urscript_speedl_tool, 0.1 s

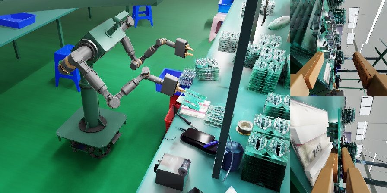R 257 1015 1599, 90 20 -39, 18 -98 -9, 4. L 368 946 2062, 75 6 -66, 1 -100 -8, 37. Base. Camera 1099, 0 55 83, 100 0 0

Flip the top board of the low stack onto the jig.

speedl(in_tool([-0.037, -0.151, 0.113, 0.12, 0.11, -0.14]), a=5) # right
rq_move(255) # right
speedl(in_tool([0.000, 0.000, 0.000, 0.00, 0.00, 0.00]), a=5) # left
rq_move(125) # left
set_base([0.000, 0.000, 0.00])
